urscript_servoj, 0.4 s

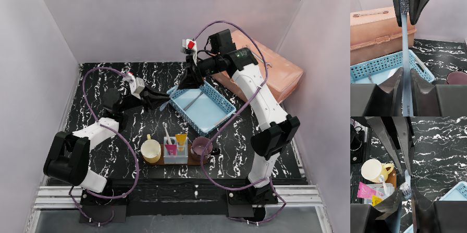R joints 25 106 120 -62 -58 -32, 326 -7 337, -3 92 -40, 99 -3 -15, 13. L joints -18 86 44 61 59 -14, 313 47 278, 20 -96 18, -98 -20 -2, 10. Camera -170 15 943, 51 0 -86, 0 -100 0
servoj([0.4350, 1.8483, 2.0964, -1.0736, -1.0092, -0.5627]) # right
rq_move(216) # right
servoj([-0.3175, 1.4957, 0.7639, 1.0570, 1.0261, -0.2393]) # left
rq_move(226) # left

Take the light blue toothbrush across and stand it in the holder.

servoj([0.4339, 1.8455, 2.0889, -1.0619, -1.0197, -0.5556]) # right
rq_move(255) # right
servoj([-0.3175, 1.4978, 0.7611, 1.0585, 1.0280, -0.2369]) # left
rq_move(175) # left
